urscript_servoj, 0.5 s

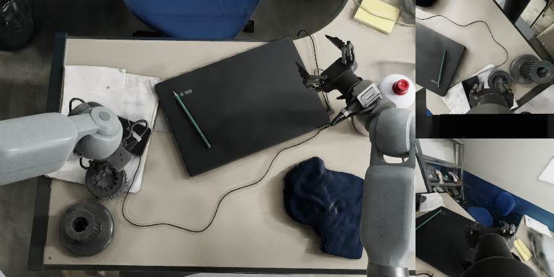R joints 127 -69 -143 91 -16 -18 -50, 636 -230 185, 77 44 -47, 61 -72 32, 88. L joints 154 46 -81 -99 2 15 49, 393 221 49, 1 0 -100, -76 65 -1, 41. Camera 105 -4 1311, 27 1 -96, 2 -100 0
servoj([2.2161, -1.2114, -2.4874, 1.5825, -0.2774, -0.3149, -0.8694]) # right
rq_move(4) # right
servoj([2.6935, 0.8040, -1.4191, -1.7205, 0.0270, 0.2703, 0.8474]) # left
rq_move(137) # left

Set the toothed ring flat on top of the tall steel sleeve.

rq_move(1) # right
servoj([2.7023, 0.8495, -1.3567, -1.6753, -0.0077, 0.2648, 0.7809]) # left
rq_move(135) # left
